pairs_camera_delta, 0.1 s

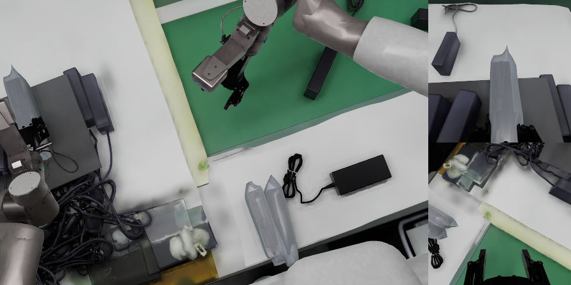R 7 -99 1091, -33 56 76, -75 -64 15, 54. L -405 -44 1147, -29 -58 76, 93 -36 8, 32. Camera 1255, 0 -22 -97

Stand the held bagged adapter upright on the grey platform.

R: position x=+0 y=+0 z=+0 rotation rx=+0.1 ry=+0.1 rz=+0.0 grip=+1 | L: position x=-4 y=+2 z=+1 rotation rx=-0.2 ry=+0.0 rz=-1.3 grip=-32
